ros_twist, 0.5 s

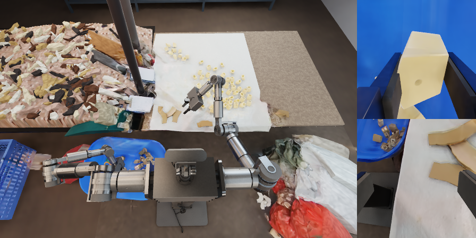R 510 -26 435, -23 61 -76, 97 10 -21, 60. L 105 444 95, -53 -28 -80, -83 3 55, 25. Camera -151 29 1518, 47 -1 -88, -2 -100 0

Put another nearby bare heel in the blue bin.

right_twist: {linear: {x: 0.108, y: -0.194, z: -0.143}, angular: {x: -0.67, y: -0.61, z: 0.37}}
right_gripper: {position: 0.060}
left_twist: {linear: {x: 0.000, y: 0.000, z: 0.000}, angular: {x: 0.00, y: 0.00, z: 0.00}}
left_gripper: {position: 0.014}
